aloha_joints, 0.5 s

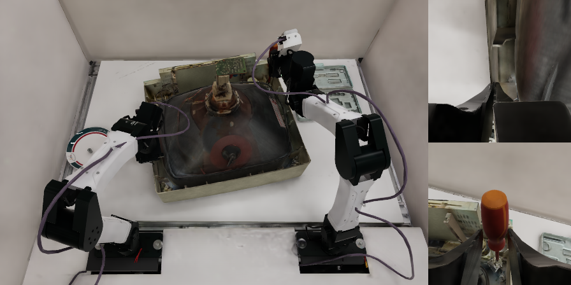R joints 15 109 75 29 -1 -4, 557 -154 226, 95 27 -13, 28 -96 7, 30. L joints -18 76 55 -51 -10 -27, 244 240 104, 32 7 -94, 20 -98 -1, 4. Camera -172 37 964, 48 1 -87, 0 -100 -1
[-0.306, 1.330, 0.952, -0.884, -0.172, -0.473, 0.05, 0.258, 1.897, 1.307, 0.504, -0.021, -0.061, 0.32]

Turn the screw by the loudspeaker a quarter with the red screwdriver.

[-0.311, 1.333, 0.943, -0.873, -0.176, -0.481, 0.00, 0.399, 1.954, 1.366, 0.388, 0.531, 0.042, 0.00]
